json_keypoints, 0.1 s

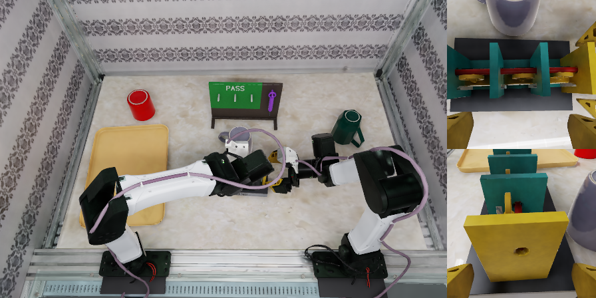R 268 -94 65, 10 93 -34, 99 -10 1, 75. L 220 4 139, 52 -11 -84, -8 -99 8, 72. Camera -185 17 963, 51 3 -86, 1 -100 -3
{"right": {"points": [256.1, -206.3, 106.1, 220.9, -89.2, 64.7, 315.4, -99.1, 65.6]}, "left": {"points": [157.0, 17.2, 240.6, 216.4, -41.5, 142.9, 223.5, 50.3, 135.7]}}

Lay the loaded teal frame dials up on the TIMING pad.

{"right": {"points": [251.9, -217.0, 113.6, 215.7, -99.7, 73.5, 310.7, -108.8, 74.8]}, "left": {"points": [157.7, 15.5, 240.4, 217.5, -43.7, 143.0, 224.6, 48.6, 135.6]}}
